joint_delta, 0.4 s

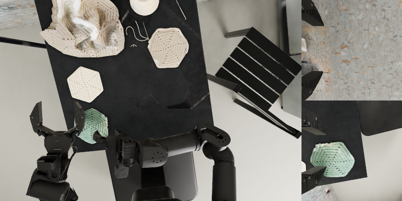R joints -43 -19 75 -117 46 10 83, 270 163 73, 9 40 -91, 21 89 42, 83. L joints -3 28 17 -152 50 56 19, 507 229 399, 99 -16 -1, -16 -99 -3, 108. Camera 610 -58 1194, -20 0 -98, -15 -99 3

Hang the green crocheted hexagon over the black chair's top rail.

R464513527581461439469457 L500501500500501499501500
